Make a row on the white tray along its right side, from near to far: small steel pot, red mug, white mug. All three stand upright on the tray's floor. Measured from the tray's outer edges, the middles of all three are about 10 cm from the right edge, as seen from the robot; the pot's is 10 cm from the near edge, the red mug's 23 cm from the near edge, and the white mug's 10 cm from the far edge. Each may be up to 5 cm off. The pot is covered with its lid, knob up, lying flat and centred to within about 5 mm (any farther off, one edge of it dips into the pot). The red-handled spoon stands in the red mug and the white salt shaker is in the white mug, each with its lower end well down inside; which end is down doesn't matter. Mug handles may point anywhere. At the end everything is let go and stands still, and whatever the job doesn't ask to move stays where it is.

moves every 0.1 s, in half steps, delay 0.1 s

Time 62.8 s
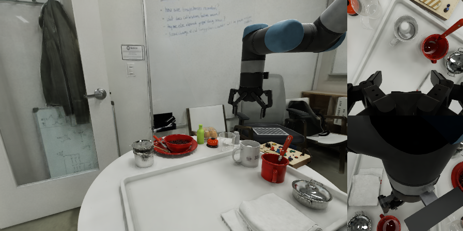C515 R569545403500600500581500442085

hold
hold
hold
hold
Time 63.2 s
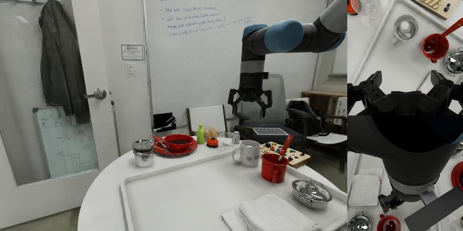C515 R568545403500600500581500442085

hold
hold
hold
hold
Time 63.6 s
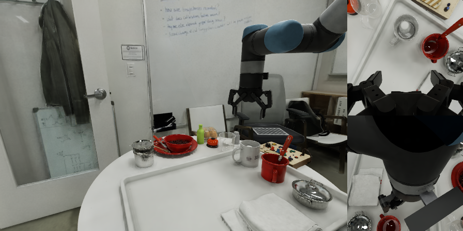C515 R568545403500600500581500442085

hold
hold
hold
hold
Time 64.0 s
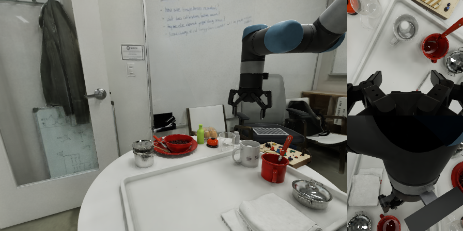C515 R568545403500600500581500442085

done
